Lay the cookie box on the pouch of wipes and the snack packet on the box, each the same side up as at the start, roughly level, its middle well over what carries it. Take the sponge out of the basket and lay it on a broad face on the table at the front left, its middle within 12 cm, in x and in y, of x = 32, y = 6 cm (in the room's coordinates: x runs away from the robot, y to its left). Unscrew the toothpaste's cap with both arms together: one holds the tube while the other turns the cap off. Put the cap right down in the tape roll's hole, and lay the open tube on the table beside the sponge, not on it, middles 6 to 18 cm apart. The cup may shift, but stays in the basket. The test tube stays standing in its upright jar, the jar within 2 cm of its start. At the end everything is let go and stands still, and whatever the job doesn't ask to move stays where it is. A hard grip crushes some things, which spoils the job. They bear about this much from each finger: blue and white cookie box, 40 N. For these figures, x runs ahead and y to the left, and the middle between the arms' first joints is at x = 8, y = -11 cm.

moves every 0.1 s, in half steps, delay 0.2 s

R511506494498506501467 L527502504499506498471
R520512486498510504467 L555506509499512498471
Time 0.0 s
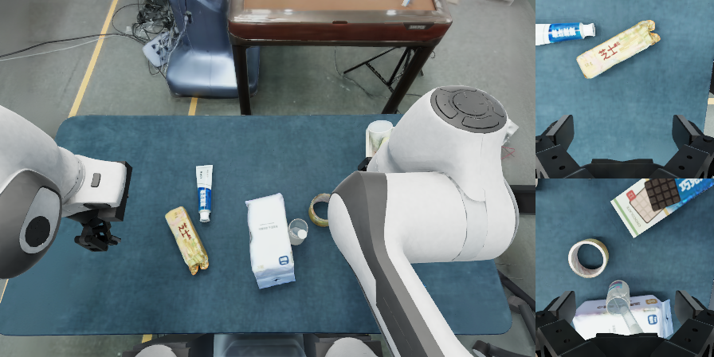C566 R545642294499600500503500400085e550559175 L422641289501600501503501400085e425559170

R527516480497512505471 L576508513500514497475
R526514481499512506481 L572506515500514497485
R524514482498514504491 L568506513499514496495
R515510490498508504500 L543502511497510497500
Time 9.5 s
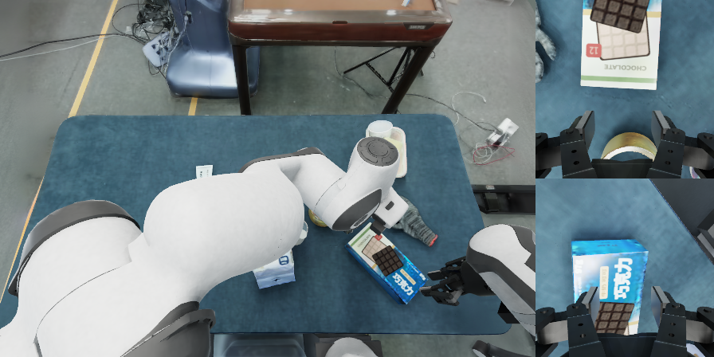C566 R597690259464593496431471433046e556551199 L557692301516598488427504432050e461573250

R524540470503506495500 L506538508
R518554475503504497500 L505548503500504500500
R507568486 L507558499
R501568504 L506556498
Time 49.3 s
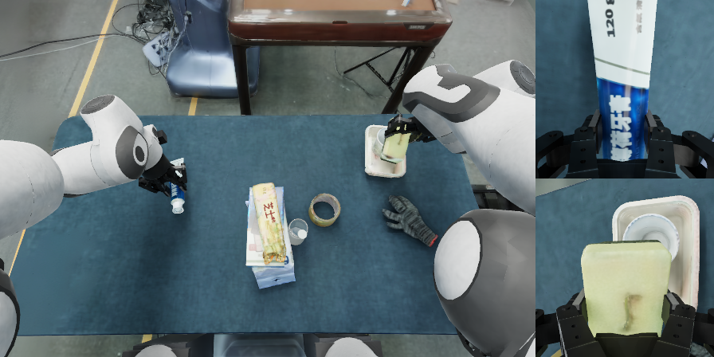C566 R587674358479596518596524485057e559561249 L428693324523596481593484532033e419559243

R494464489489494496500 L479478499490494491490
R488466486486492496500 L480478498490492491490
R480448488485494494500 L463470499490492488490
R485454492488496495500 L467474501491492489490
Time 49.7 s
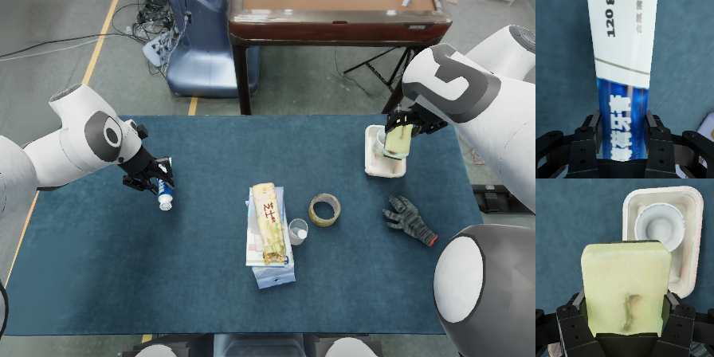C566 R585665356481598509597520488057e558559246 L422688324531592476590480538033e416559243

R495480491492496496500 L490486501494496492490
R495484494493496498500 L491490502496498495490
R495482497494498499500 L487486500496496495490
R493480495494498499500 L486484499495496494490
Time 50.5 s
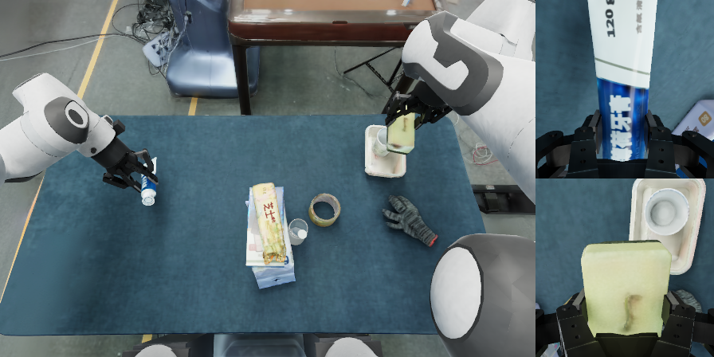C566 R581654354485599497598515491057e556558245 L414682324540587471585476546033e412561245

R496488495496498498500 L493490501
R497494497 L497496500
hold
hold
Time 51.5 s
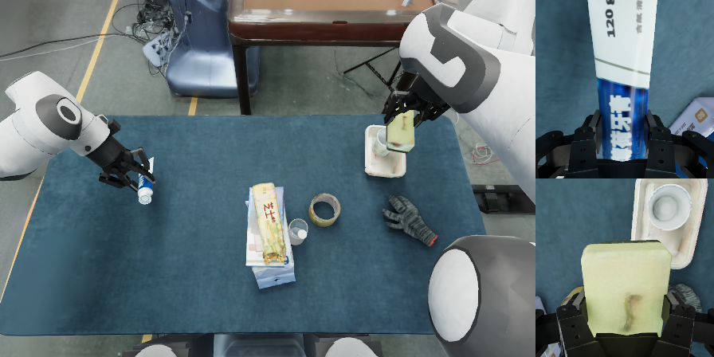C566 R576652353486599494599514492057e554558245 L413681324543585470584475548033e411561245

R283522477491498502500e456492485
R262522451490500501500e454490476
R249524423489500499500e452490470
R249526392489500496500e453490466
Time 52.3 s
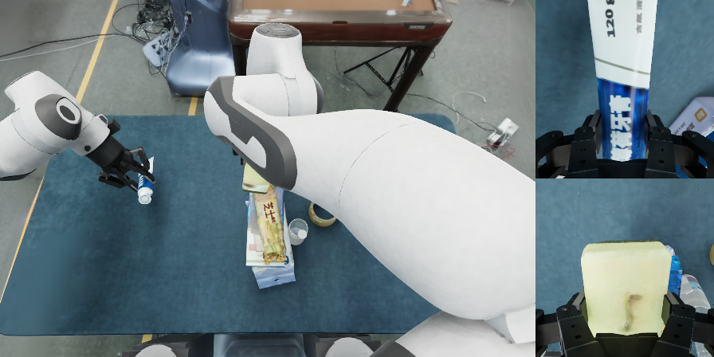C566 R484662325488597477599510493057e537555237 L413681324543585470584475549033e411561245

R385520340492500491500e483494464
R420516366495502491500e490496472
R448512400496502493500e495496478
R475506442e500498487
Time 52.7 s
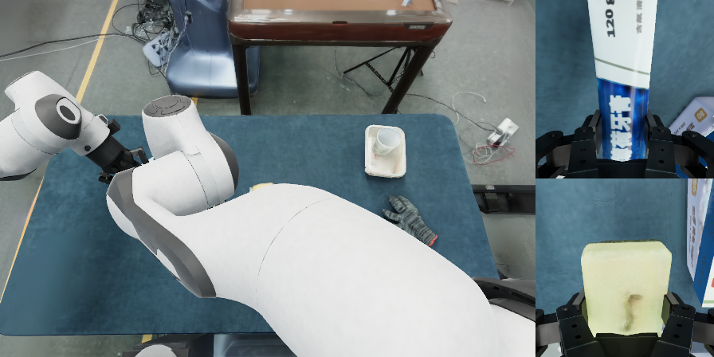C566 R454666289496596472600502493057e532554229 L413681324543585470584475549033e411561245

R493502482e502498496
hold
hold
hold
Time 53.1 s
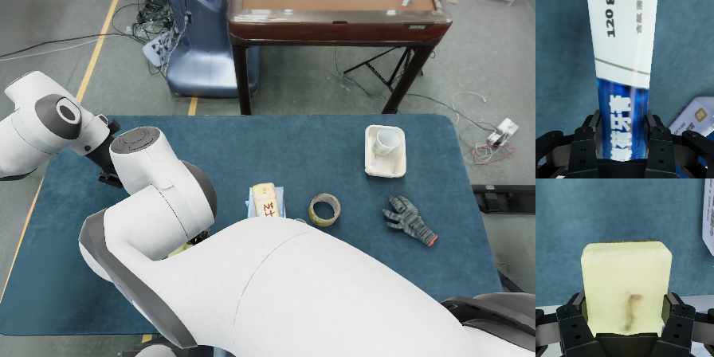C566 R449668279498596471600499492057e531554226 L413681324543585470584475549033e411561245

hold
hold
hold
R499522498 L502500499
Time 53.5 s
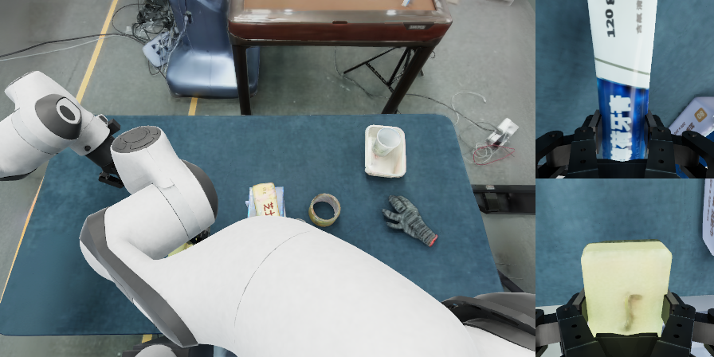C566 R449668279498596470600500493057e530554227 L413681324543585470584475549033e411561245

R496546498 L502498499497498500490
R490570498 L503498497496496498490
R486572499 L502498499496496498490
R489558499
R492558499 L503500500494498499490
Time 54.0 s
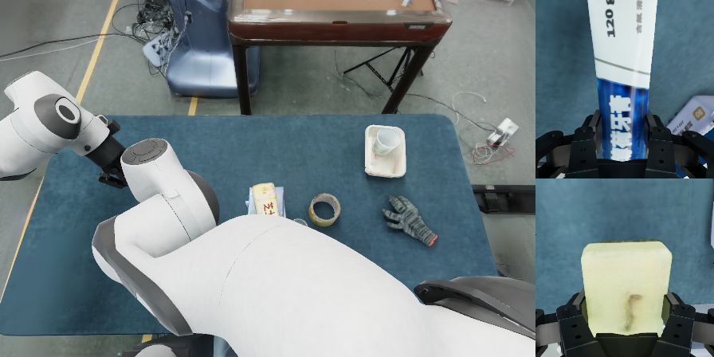C566 R448678278498595470600500492057e527555230 L413680323544584470583475550033e411561245

R490564498 L503500500493496498490
R487568497 L504500502494498499490
R487568497 L503500500494496499490
R489566499 L503498497493496498490
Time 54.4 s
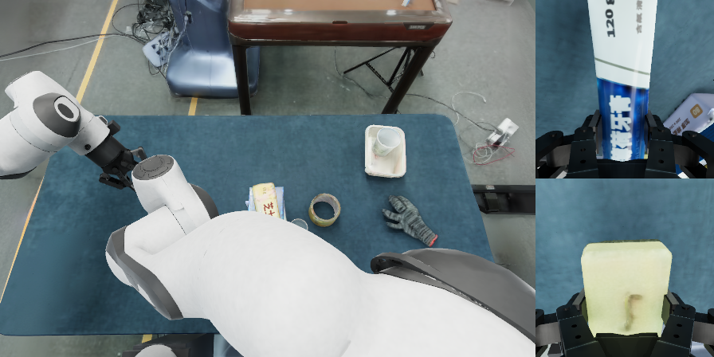C566 R446691278498595470600500492057e521559235 L414680323546583468582476552033e410562246

R489562499 L503498500493496498490
R490562501 L503500500493494498490
R490560501 L506498498490494498490
R493552501 L507496496490494498490
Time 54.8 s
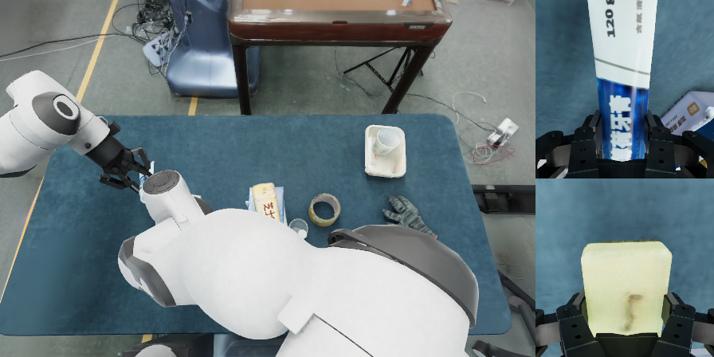C566 R445705277498596470600500492057e514564241 L415679323547581466580477556033e410562247

R494540499 L506496498490494498490
R496520501 L506496498490494498490
R496514501 L507496496489494496490
R497512500 L509496498490492498490
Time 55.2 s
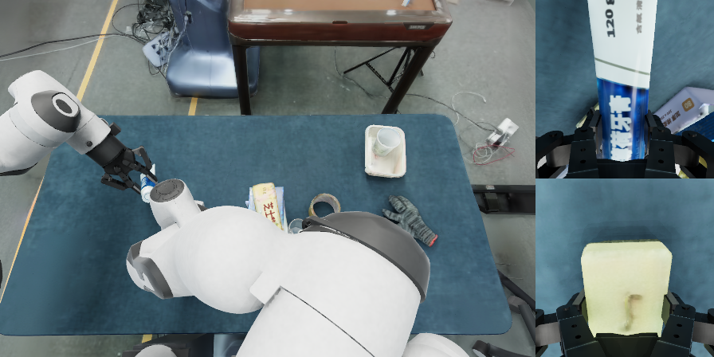C566 R444714277498596471600500492057e509569245 L416678321551577462576480561033e409563249

R497510500 L507496496490492498490
R497504500500500500521 L509496495490494498490
R496502501500500500521 L509494495489494496490
R497502500500500500517 L510496497489494496490
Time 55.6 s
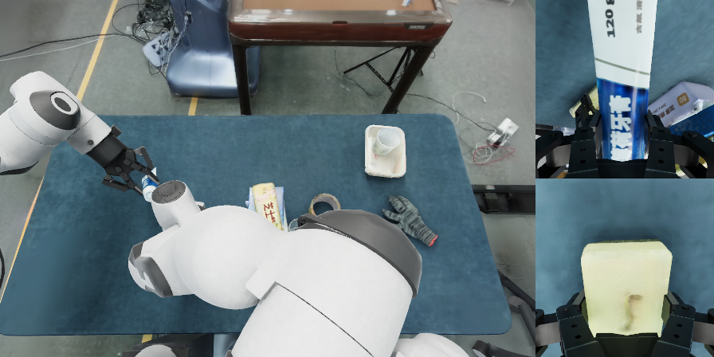C566 R444716277498596471600500492059e509570246 L418677321554574460573482566033e409564250

R497502500500500500508 L510494497490492498490
R497478500 L511494494490492498490
R497452500 L512492493490494498490
R501426502501500502477 L511494494490494498490
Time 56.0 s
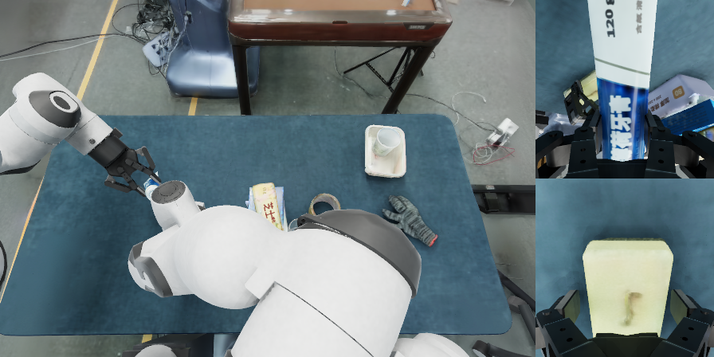C566 R444716277498596471600500492078e509569245 L420676319558570458569485570033e408565251

R507424502504500502477 L510496497492494499490
R511436504504500502480 L509496495493496498490
R513440510509502505491 L509494495493496498490
R515436518516504510500 L512494495493496498490
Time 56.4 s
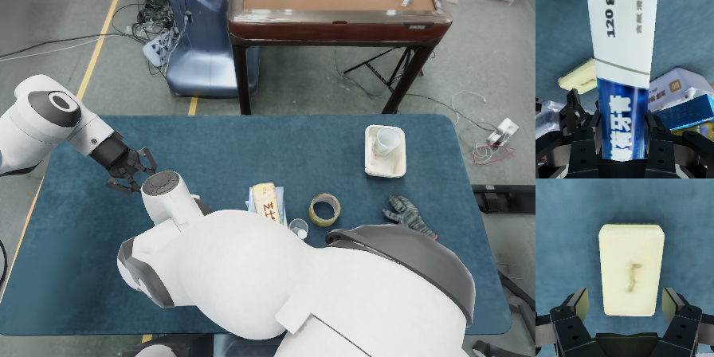C566 R444702278496596472600502492060e516563239 L423675318561566456566488574033e408565251

R518438519519506513500 L511496494493496498490
R518440516520506515500 L512494493492494499490
R516442523521506516500 L516494492492494499490
R517456517517504512500 L512494493493496498490
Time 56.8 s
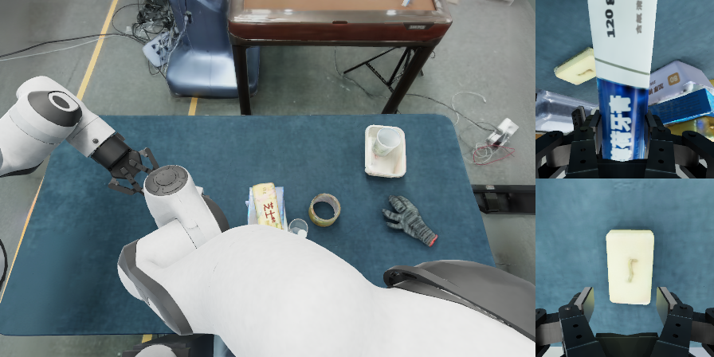C566 R446687282486598486599513490055e526556230 L425673317563563455563492577033e408565251

R517454517516504513500 L514492491493496498490
R514448523521504516500 L515490490492494499490
R515452518519504513500 L514492491494496499490
R519452513517504512500 L516492492494496499490
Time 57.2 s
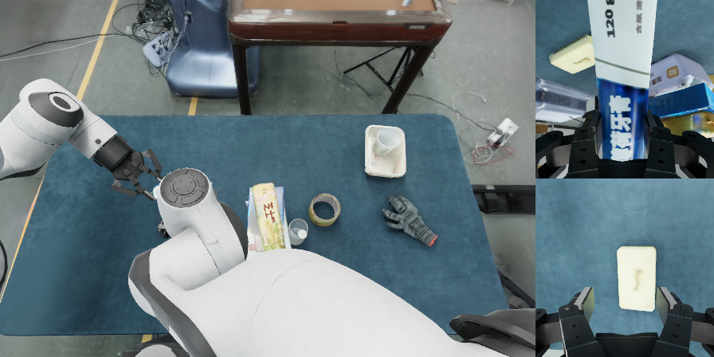C566 R448677287476597498597523489055e534552223 L428672315566560454561494579033e408565250

R514448523520506515500 L518492490493496498490
R515452521517504514500 L515494490493496498490
R517454514516504513500 L512494493
R512446524520506515500 L514492491494496499490
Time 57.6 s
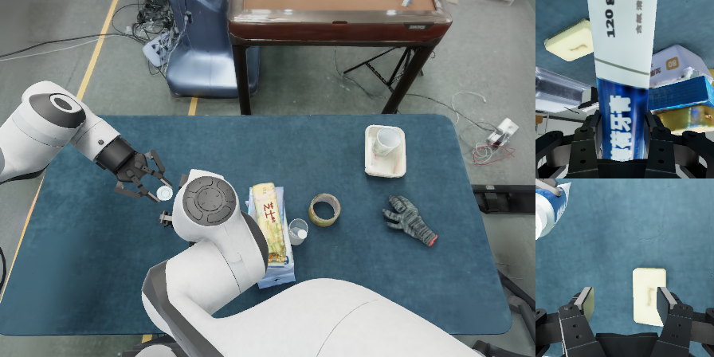C566 R451666291466593513593535490055e543551214 L431670313568557453559497581033e409564249

R511448519519504513500 L514492491
R506454516509502508500 L512494493
R492458522507502505500 L509496495497498500490
R486456524505502503500 L509496495
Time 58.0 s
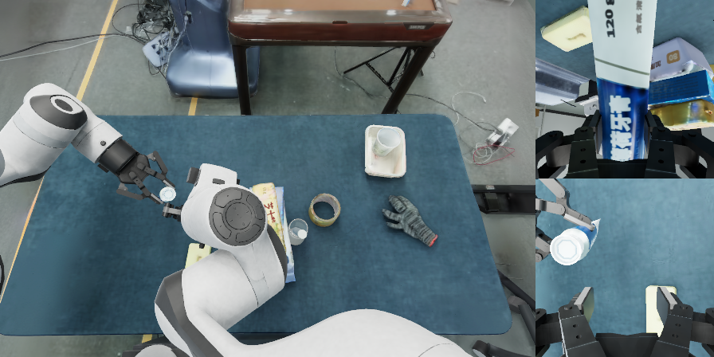C566 R453655295458587526589545492055e550550208 L433668312569555453557498582033e410563248

R492468515504500502500 L507498496
R495480507 L506498498
R495484507 L506498498497498500490
R494484508 L503500497
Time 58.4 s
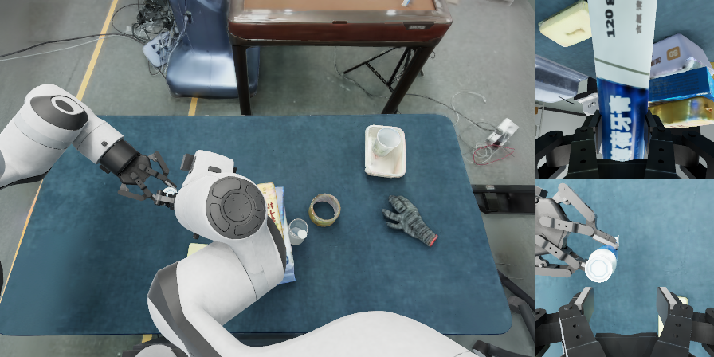C566 R451648300456585529588548493055e551550207 L435667311569554453557499582033e410562248

R492484509 L503500497
R494488508 L502500499
R495492507 L503498497
R495490507 L505498496497498500490
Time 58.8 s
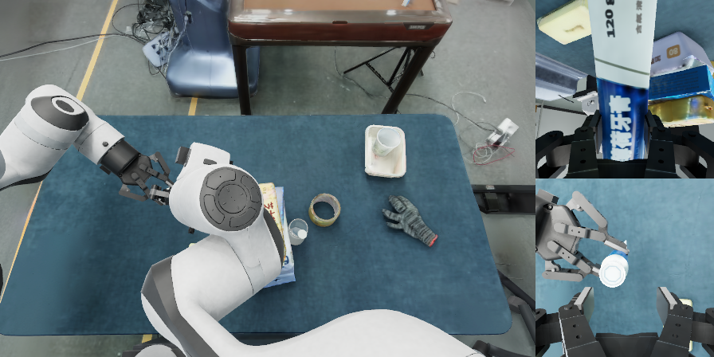C566 R449644301456585529587548493055e551550206 L435667311570554453556499583033e411562247

R492490506 L506498498
R494492505
hold
hold
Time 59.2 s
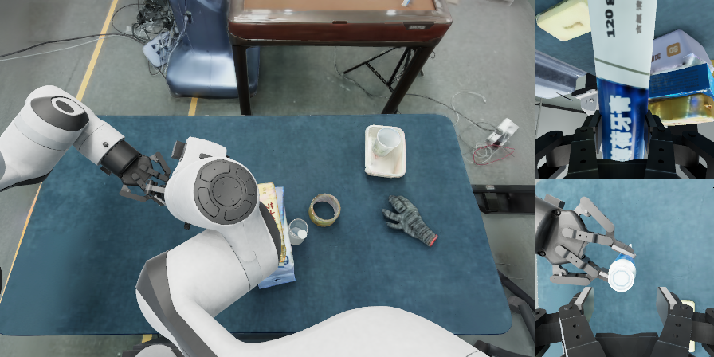C566 R448642302456585529587548493055e550550207 L436667310570553453556500583033e411562247

hold
hold
hold
hold
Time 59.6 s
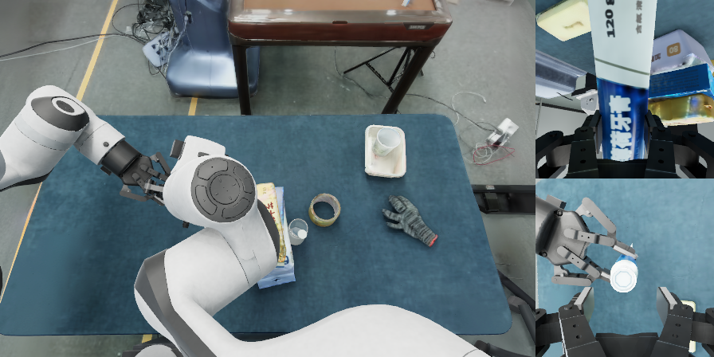C566 R448642303456585529588548493055e550550207 L436667310570553453556500583033e411562247

R491518508
R480536517
R473544520
R474538519
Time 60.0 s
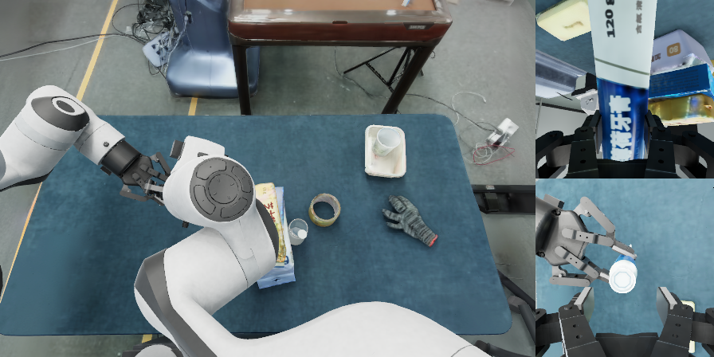C566 R447646304457585529588547493055e548550209 L436667310570553453556500583033e411562247

R485518510
R492508506
R497500503501500502460
R498498501501500502460
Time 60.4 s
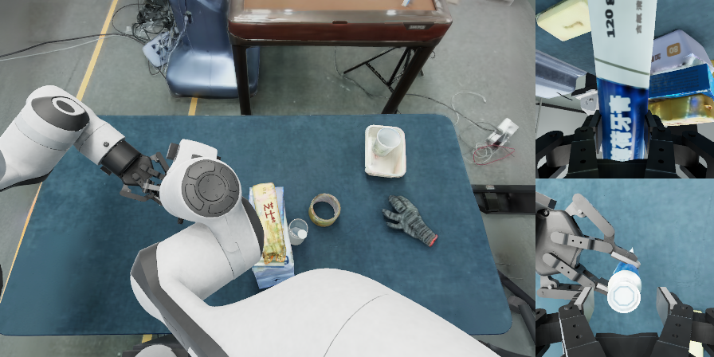C566 R443651306457585529588547493055e542551215 L436667310570553453556500583033e411562247

R500500500500500500460
R502500499500500500460
R502500499500500500469
R500500500500500500473
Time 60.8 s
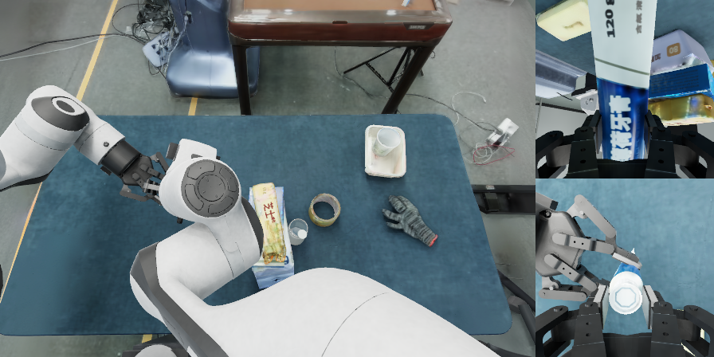C566 R443651307456585530588547493029e542551215 L436667310570553453556500583033e411562247

R500500500521460488473
R500500500542420473473
R502500499548406467490
R502500499548408467490
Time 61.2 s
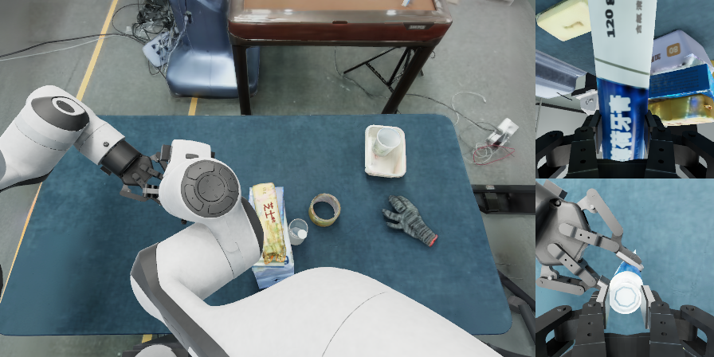C566 R443651306456585530590540517027e542551216 L436667310570553453555500583033e411562247

R502500499547408469490
R503500500547408469490
R503500500548406467490
R501500502548406467490
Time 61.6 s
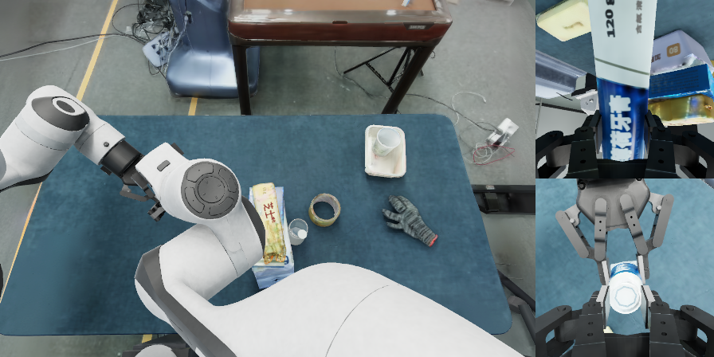C566 R443651306456585530559502581027e544551217 L436667310570553453556500583033e411562247

R501502502548406467490
R501502502550406466490 L502496496
R507494499529446481490 L503494495
R512482495505490496490 L503494495
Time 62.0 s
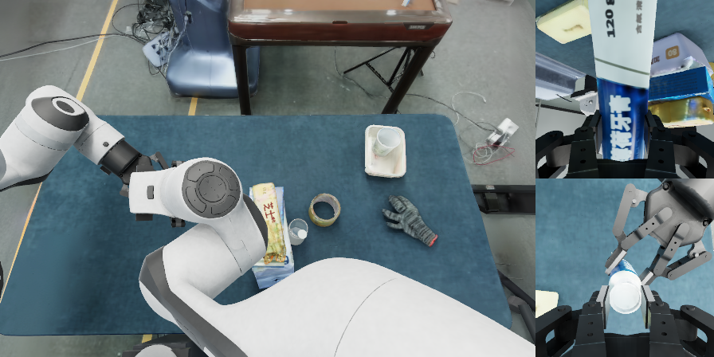C566 R443650306456585530489462592027e546551218 L436667311570554453555500583033e411562247

R521466491 L502496496
R525454487
R519470492 L497506500
R507494496 L497504503
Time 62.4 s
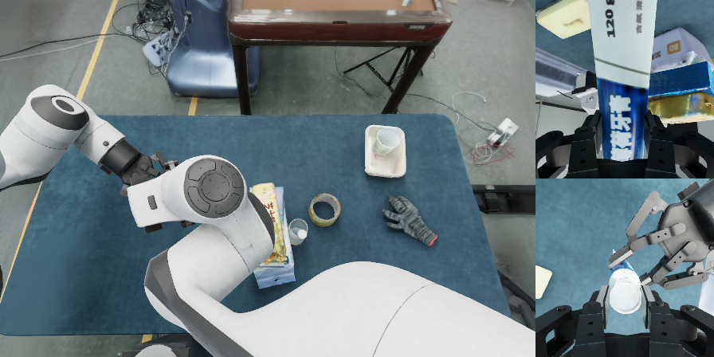C566 R445646304456585529474457586027e550550216 L436666310571553452556501583033e411562247

R498508501
hold
R498496501
hold
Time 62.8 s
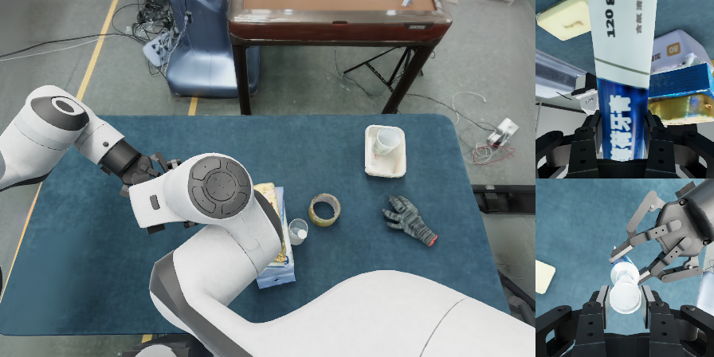C566 R447644303456585529474457586027e553550214 L436666310570553453556500583033e411562247

hold
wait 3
R527506504497504497490 L504512499505500509490
R552514509494508492490 L509522498511500517490
R571516511492510491490 L517528496514500520490
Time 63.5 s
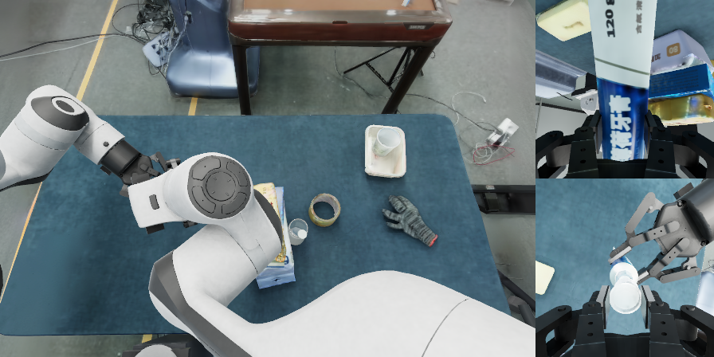C566 R448644304457585529475458587027e554550213 L436667311569555453556501583033e412561246

R567514509491510492490 L518526493514500520490
R567516509491510492490 L512530495512498521490
R546512506493506495490 L509520495509498514490
R546510506495506494490 L509518495509500514490
